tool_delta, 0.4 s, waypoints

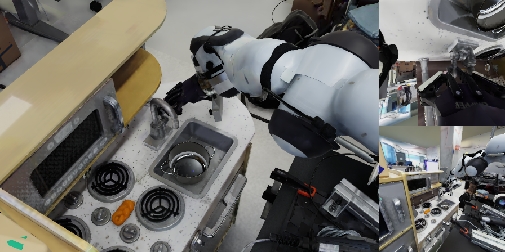R -91 903 800, -80 60 -3, -10 -18 -98, 22. Camera 983, 0 78 63, 100 0 0

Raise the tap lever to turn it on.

R506511484500503487479
